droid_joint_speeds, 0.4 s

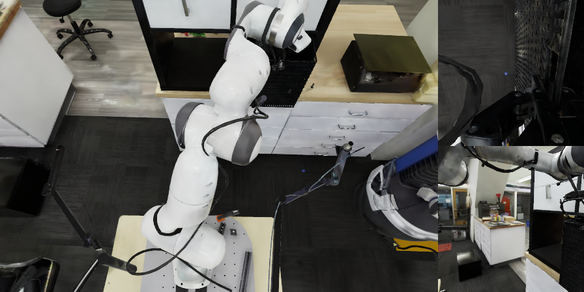R joints -24 31 -5 -68 3 105 63, 659 -336 314, 9 -4 -100, 99 -4 9, 11. Camera -78 -105 1047, 45 0 -89, 1 -100 0

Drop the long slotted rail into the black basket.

[0.01, -0.02, -0.01, -0.02, 0.01, 0.03, -0.01, 0.49]
